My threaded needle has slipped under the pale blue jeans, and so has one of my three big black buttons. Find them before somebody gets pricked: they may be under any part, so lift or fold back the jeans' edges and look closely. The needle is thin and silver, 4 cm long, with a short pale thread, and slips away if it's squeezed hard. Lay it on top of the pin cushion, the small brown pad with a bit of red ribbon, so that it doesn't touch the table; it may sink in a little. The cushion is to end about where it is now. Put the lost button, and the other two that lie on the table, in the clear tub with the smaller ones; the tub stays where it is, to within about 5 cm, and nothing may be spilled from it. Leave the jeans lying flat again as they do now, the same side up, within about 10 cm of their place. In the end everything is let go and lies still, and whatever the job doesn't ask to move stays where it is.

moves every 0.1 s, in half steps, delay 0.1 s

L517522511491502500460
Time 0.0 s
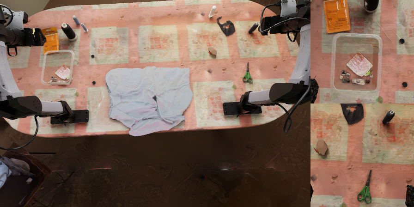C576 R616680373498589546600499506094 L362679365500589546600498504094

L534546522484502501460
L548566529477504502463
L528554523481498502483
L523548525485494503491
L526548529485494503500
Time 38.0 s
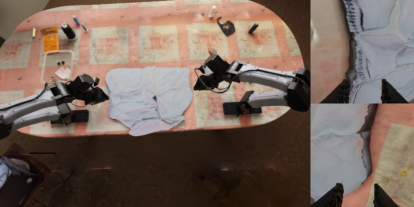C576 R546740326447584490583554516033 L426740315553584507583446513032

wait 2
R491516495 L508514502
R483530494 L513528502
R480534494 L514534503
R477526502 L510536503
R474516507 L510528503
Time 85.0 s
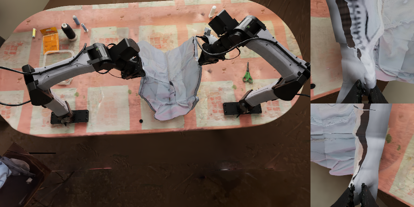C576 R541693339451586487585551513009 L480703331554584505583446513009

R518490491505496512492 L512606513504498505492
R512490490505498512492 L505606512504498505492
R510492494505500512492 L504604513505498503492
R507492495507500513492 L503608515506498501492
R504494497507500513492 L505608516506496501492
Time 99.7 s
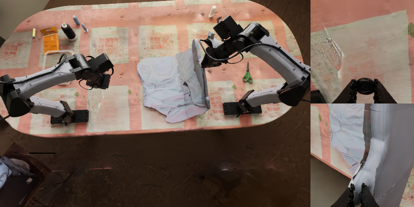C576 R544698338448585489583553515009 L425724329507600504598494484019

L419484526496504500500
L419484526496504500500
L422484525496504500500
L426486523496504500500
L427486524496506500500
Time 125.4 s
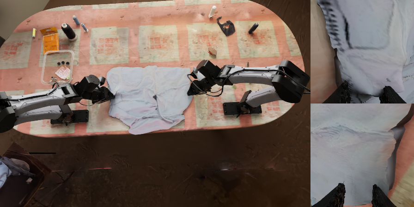C576 R538748322444581481578559520030 L433747319557581510581442511029

R529444531509516487500 L460452482493500514500
R536410527509512487500 L455420484491500513500
R540398518506508488500 L446416479489500517500
R554404505502506483500 L434428471484500523500
R565412495500504478500 L427434463482502527500
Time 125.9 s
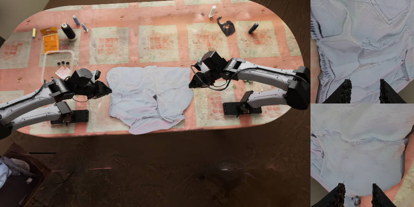C576 R538728327440579489577561517030 L432726321561578514578437509030

R565410491498502477500 L428432461480502526500
R565406491497500479500 L429428464481502524500
R556444491497500479500 L440466463481504524500
R548484486497498480500 L451506464482504522500
R539514481495498479500 L460538464479504523500
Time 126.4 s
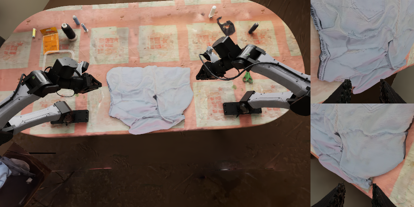C576 R543710329441580491579560516030 L426707320560579514579439509030

R531516487497498483500 L468540470481502520500
R523512494500500487500 L474534476485502517500
R520510497501500489500 L477532479486500515500
R516506499502500492500 L480528483486500513500
R512504504504500493500 L484522487490500511500
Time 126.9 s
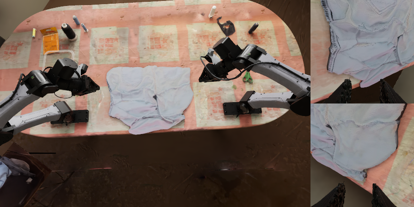C576 R546712326446583488582556515030 L423709318556583510582444511030

R507502504 L489518490495500506500
R504500506 L494512495
R500496504 L499508497
R498496504
R496496503
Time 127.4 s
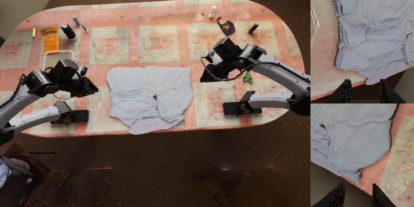C576 R548712327448585489583553516030 L421712316553585507584447513030

hold
hold
hold
hold
L501498503
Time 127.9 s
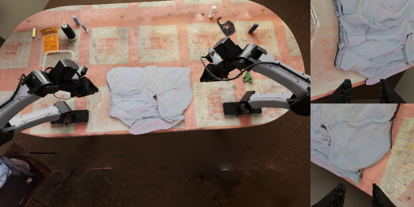C576 R548712327448585489583553516030 L421712316552585507584447513030

hold
hold
hold
hold
hold
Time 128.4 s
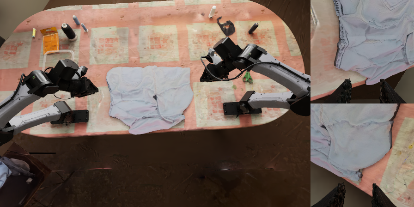C576 R548712327448585489583553516030 L421712316552585507584447513030

hold
hold
hold
hold
hold
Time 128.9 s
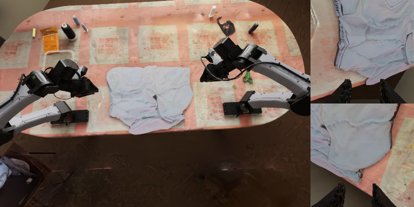C576 R548712327448585489583553516030 L421712316552585507584447513030

done
